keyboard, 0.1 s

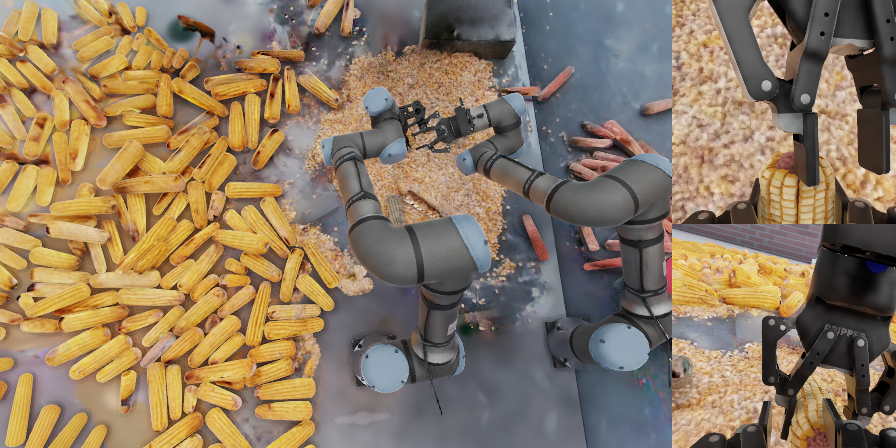R 260 1126 564, -91 34 -21, -31 -24 92, 42. L 233 1164 584, 41 91 8, 20 -1 -98, 51. Camera 1240, 0 97 25, 100 0 0

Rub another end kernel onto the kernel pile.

R> r2 x1 L> x41
